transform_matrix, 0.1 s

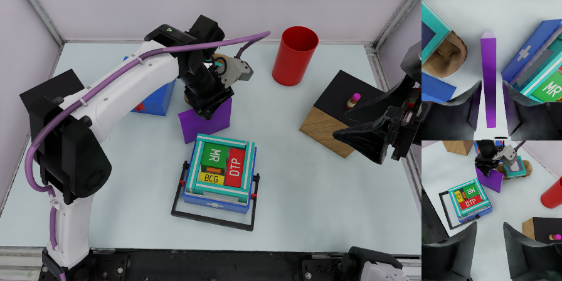R 223 -216 335, 53 76 -38, 82 -57 0, 45. L 381 24 132, 14 -36 -92, -91 -42 3, 34. Camera 0 -2 707, 45 2 -89, 2 -100 -1
right matrix: 0.214 0.820 0.531 0.223 0.309 -0.573 0.759 -0.216 0.927 0.002 -0.375 0.335; gripper: 0.045
left matrix: 0.400 -0.905 0.142 0.381 -0.829 -0.424 -0.365 0.024 0.390 0.028 -0.920 0.132; gripper: 0.034

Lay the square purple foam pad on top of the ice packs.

right matrix: 0.212 0.820 0.531 0.223 0.308 -0.572 0.760 -0.216 0.927 0.002 -0.374 0.335
left matrix: 0.390 -0.902 0.183 0.383 -0.819 -0.431 -0.378 0.025 0.420 -0.003 -0.908 0.144
